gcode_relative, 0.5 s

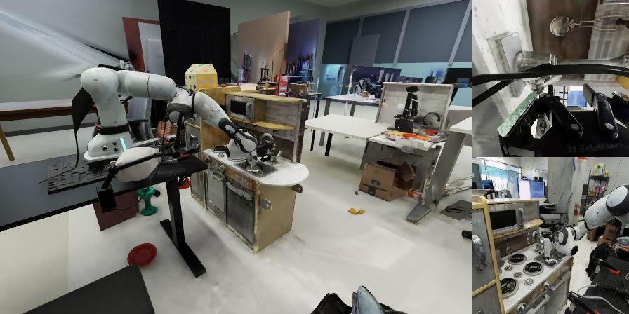R 856 -240 96, 97 -18 -13, 13 -1 99, 55. Camera -111 -1161 590, 53 76 -38, 82 -58 0

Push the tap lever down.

G91 G1 X-3.5 Y0.7 Z-8.4 A0.0 B0.0 C0.0 S54.7
